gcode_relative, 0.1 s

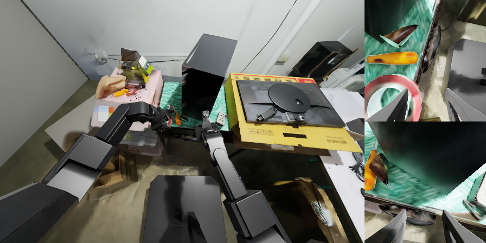R 497 -80 83, 75 9 -66, 17 -98 6, 46. L 503 102 90, 11 -53 -84, -98 -21 1, 48. Base. Camera 218 27 626, 49 0 -87, 1 -100 1

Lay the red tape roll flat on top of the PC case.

T2 G91 G1 X0.0 Y0.0 Z0.0 A0.0 B0.0 C0.0 S47.7
M100 (base) 4.7 1.6 0.1
